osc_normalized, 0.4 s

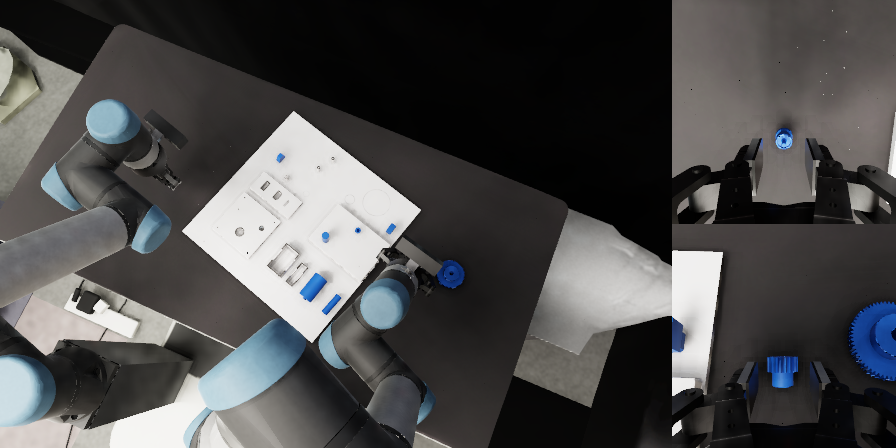R 507 -312 28, 48 -13 -87, -26 -97 0, 36. L 471 259 53, 0 0 -100, -30 -96 0, 30. Camera 269 -231 1130, 22 9 -97, 39 -92 0

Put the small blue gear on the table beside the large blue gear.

[0.002, 0.001, -0.015, 0.000, 0.000, 0.000, 0.15, 0.000, 0.000, 0.000, 0.000, 0.000, 0.000, 0.29]
